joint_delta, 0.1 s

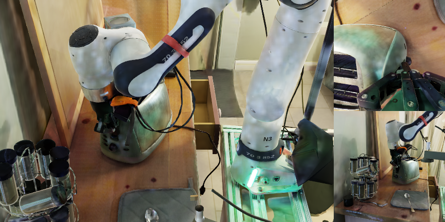R joints -14 -10 29 -139 -8 120 39, 421 74 128, -8 -23 -97, 32 92 -24, 1. Camera 213 959 874, 6 -80 -60, -100 -7 0

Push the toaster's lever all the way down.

R495526507499475517531501
